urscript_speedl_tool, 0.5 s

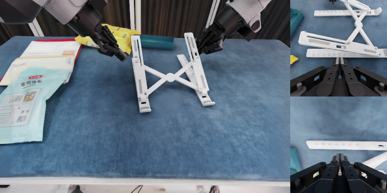R 175 282 479, -59 80 -7, 14 2 -99, 1. L -72 251 416, 58 81 10, 15 2 -99, 1. Camera 340, 1 72 69, 100 -1 0

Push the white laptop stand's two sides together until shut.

speedl(in_tool([0.010, -0.007, 0.012, 0.00, 0.10, 0.00]), a=5) # right
rq_move(254) # right
speedl(in_tool([-0.012, -0.029, 0.046, -0.01, -0.09, 0.00]), a=5) # left
rq_move(255) # left
